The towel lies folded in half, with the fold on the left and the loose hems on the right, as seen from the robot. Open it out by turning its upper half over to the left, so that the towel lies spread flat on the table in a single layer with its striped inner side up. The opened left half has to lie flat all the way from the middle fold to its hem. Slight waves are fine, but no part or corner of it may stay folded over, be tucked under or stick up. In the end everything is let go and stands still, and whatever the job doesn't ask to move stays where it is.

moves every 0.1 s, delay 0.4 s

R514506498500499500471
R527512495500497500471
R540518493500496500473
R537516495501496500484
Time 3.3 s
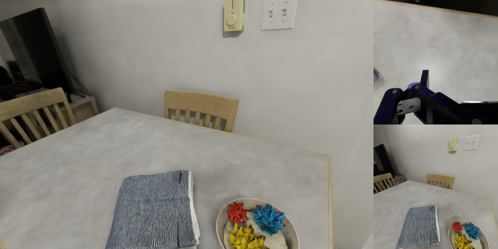C526 R376517350484599505412484544089e352440233

R539517496501496500495
R540518496501495499500
R545520495501494498500
R537517495501495498500
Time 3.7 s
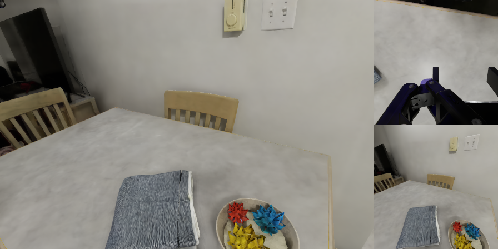C526 R382520349483598504411483542062e353439234

R538518495501495499500
R539518495501495499500
R544521494501494499500
R537517495501495499500
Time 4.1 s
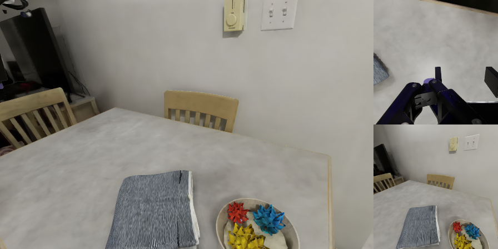C526 R393525347482598504410482539060e355438237

R538518495501495499500
R540519495501495498500
R545521495501494498500
R537517496500495498500
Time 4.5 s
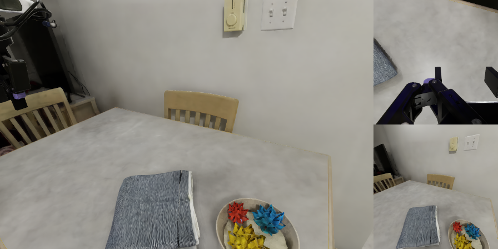C526 R403530345481598504408481536060e358437241

R538518496500495499500
R541518497500494499500
R546520497501493499500
R539516498500495498500
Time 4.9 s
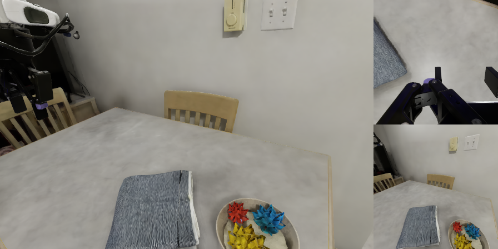C526 R413536343481598504407481532060e361436245

R541518497500495498500
R542519497500494498500
R546522496500493499500
R539517497500494499500
